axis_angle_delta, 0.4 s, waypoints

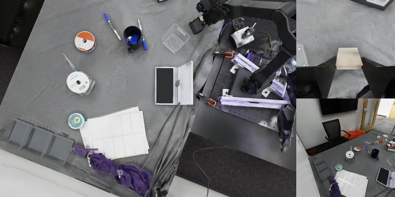R 317 -228 37, 27 -19 -94, -58 -81 0, 47. Camera 410 268 855, 2 -5 -100, -93 -36 0

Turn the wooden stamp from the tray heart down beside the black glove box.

position: 0.3 -0.1 -0.6; rotation: -0.58 -0.81 -0.01 28.2; gripper: 3.8
